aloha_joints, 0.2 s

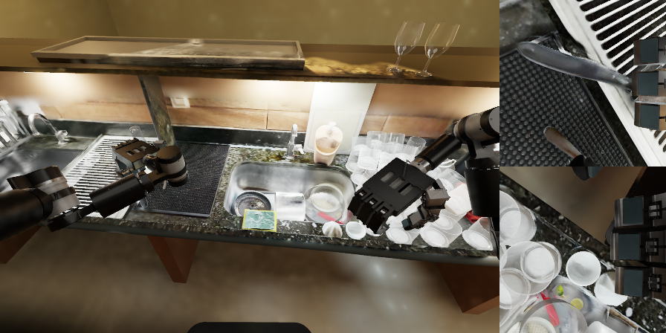R joints 152 -33 -106 -75 -53 -123 125, 386 -401 172, 10 -40 -91, -21 -90 38, 34, tips -111 -65 131, -103 -105 130, -78 -122 131, -57 -142 123. L joints -144 -65 -29 64 36 -104 96, 695 403 104, 0 -4 -100, -2 100 -4, 61, tips -112 60 135, -121 129 137, -96 148 136, -71 165 129. Torso joints 27. Base. Head 0 41. Camera 39 -2 692, 76 0 -65, 0 -100 0
[-2.522, -1.134, -0.509, 1.108, 0.621, -1.807, 1.682, 0.53, -0.112, 0.060, 0.135, -0.121, 0.129, 0.137, -0.096, 0.148, 0.136, -0.071, 0.165, 0.129, 2.660, -0.583, -1.856, -1.309, -0.922, -2.146, 2.175, 0.30, -0.111, -0.065, 0.131, -0.103, -0.105, 0.130, -0.078, -0.122, 0.131, -0.057, -0.142, 0.123, 0.027, 0.000, 0.000, 0.000, 0.001, 0.717]

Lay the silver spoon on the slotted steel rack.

[-2.522, -1.134, -0.509, 1.108, 0.621, -1.807, 1.682, 0.52, -0.111, 0.059, 0.135, -0.121, 0.128, 0.137, -0.097, 0.148, 0.136, -0.072, 0.166, 0.129, 2.660, -0.583, -1.856, -1.309, -0.922, -2.146, 2.175, 0.29, -0.111, -0.066, 0.131, -0.103, -0.105, 0.130, -0.078, -0.122, 0.131, -0.056, -0.142, 0.123, 0.027, 0.008, -0.005, 0.005, 0.000, 0.717]
